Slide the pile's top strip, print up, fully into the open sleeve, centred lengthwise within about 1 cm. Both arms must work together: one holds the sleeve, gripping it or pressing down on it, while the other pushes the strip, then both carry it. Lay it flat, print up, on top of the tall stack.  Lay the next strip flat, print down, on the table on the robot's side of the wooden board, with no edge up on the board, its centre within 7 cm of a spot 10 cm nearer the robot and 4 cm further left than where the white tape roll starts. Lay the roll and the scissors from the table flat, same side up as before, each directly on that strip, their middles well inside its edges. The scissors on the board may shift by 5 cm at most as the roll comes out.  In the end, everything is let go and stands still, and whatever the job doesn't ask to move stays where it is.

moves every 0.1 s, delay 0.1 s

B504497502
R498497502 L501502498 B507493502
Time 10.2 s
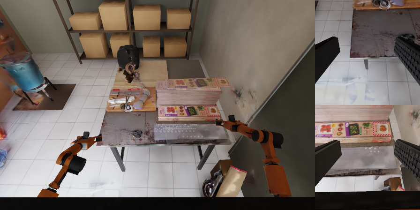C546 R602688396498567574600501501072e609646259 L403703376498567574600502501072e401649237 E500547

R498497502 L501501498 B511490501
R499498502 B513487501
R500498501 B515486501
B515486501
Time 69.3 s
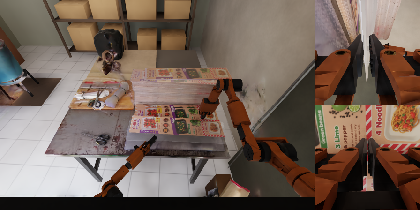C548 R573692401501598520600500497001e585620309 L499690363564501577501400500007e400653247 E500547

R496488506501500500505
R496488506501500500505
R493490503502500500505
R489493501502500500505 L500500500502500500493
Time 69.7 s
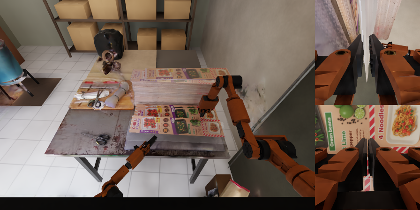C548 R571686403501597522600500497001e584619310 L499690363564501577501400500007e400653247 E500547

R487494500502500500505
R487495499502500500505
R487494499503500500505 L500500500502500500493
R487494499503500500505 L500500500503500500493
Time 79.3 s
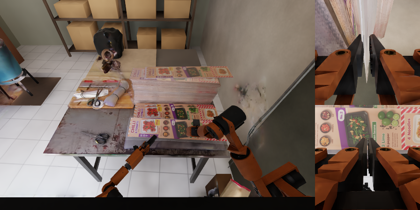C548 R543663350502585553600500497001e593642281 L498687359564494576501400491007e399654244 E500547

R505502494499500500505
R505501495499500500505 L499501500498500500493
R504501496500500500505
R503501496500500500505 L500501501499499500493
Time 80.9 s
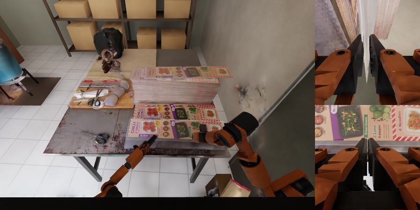C548 R548663344502586552600500497001e598644277 L498688359564500577501400499007e399654241 E500547

R500501500500500500505
R500500500500500500505
R500500500500500500505
R494503513497500500505
R488506527494500500505
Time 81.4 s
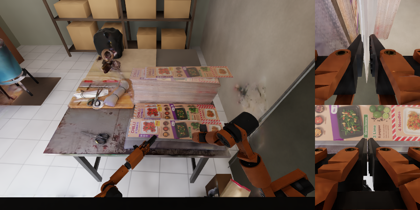C548 R549665345503587549600499496001e597643279 L498688359564500577501400499007e399654241 E500547

R485505532494500500505
R491502518497500500505
R490502518497499501505
R487506527494499501505
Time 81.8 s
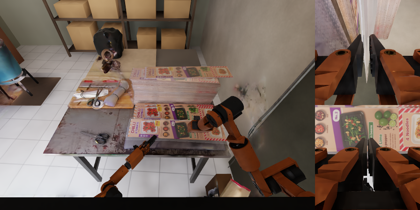C548 R544667355502590543600499497001e591639287 L498688359564501577501400499007e399654241 E500547

R485505532493500500505
R491502519496500500505
R490502519497500501505
R488505526495500500505
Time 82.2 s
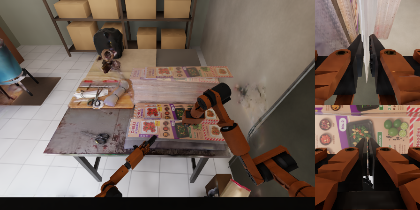C548 R539669366502593536600499497001e586633294 L498688359564501577501400499007e399654241 E500547

R485504532494500500505
R490502519496500501505
R490502518496500501505
R488506526494500500505e477477517
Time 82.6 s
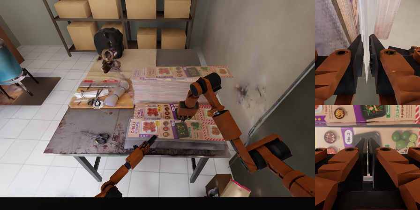C548 R535671376502596529600499497001e579624302 L498688359564501577501400499007e399654241 E500547

R485504531494500500505e473470520
R485511528493500500505
R485516526493500501505
R489512517495500501505
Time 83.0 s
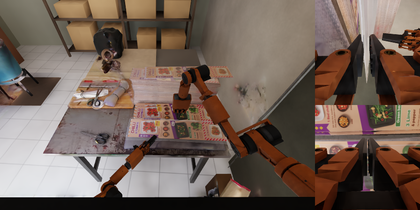C548 R530676388501598519600499496001e570613309 L497688359564501577502400499007e399654241 E500547

R491516511495500500505
R491524510494500500505
R493520507496500500505
R496513504498500500505
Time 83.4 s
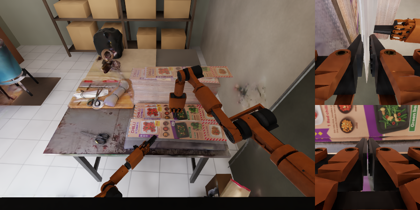C548 R527684393501599512600499496001e563602314 L497688359564501577502400499007e399655241 E500547

R497511501499500501505
R498512499499500500505 Le500498501
R499508499500500500505 Le500495501
R499504499500500500505
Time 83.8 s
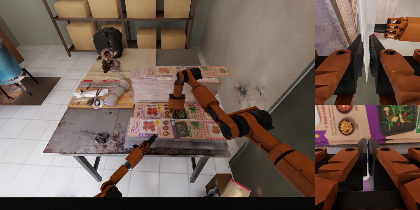C548 R526687393501599512600500496001e560599314 L497687359564500577501400500007e399654240 E500547

R500501496500500500505 L500498500
R500500494500500500505
R499501491500500500505
R499500491500500500505
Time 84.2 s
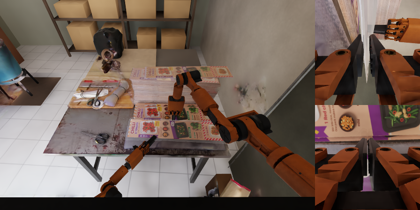C548 R525688390500599512600500497001e560602312 L497688359564501577501400500007e399654240 E500547

R500501491499500500505
R500501491499500500505
R500500494500500500505
R499500495500500500505
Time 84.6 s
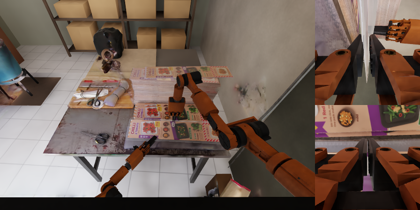C548 R526688388501599512600500496001e560607309 L498689358564501577502400500007e399654240 E500547

R500498498500500500505
R500497500500500500505
R500492503500500500505
R501487505500500500505
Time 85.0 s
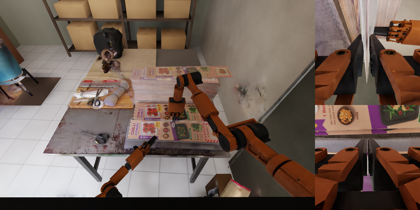C548 R526687388501599512600500496001e560608309 L498689358564501577502400500007e399654240 E500547

R505474505503500500505
R509462506505500500505
R512474489506500500505
R515488474507500499505
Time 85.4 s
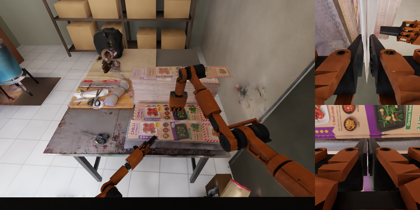C548 R528674388500598519600501497001e562613306 L497689358564501577502400500007e399654240 E500547

R514498469506500499505
R514495471506500500505
R515494469507501500505
R514496471506501499505
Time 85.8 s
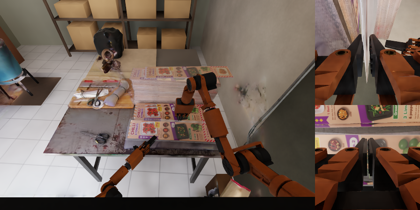C548 R534671375501596529600500497001e567628293 L497689358564501577502400500007e399654240 E500547

R514495471506500499505e520524477
R515494469507500500505e523524476
R514494472506500500505
R514495471506501499505
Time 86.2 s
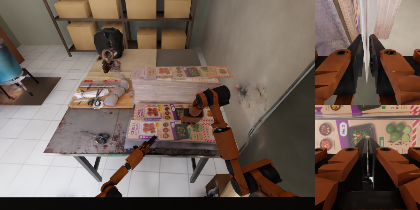C548 R540669363501593537600500496001e574639282 L497689358564501577502400500007e399654240 E500547

R514493471507501499505
R513495473506500500505
R508497484503500500505
R507498487502500500505
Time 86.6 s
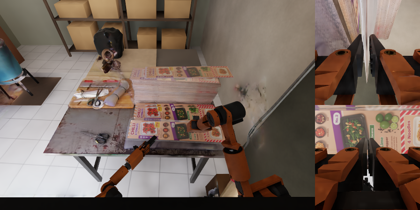C548 R545667353503590545600499495001e579645273 L498689358564501577502400500007e399654240 E500547

R507497486503500500505
R507498486503500499505
R505497489502500499505
R504498492502501500505
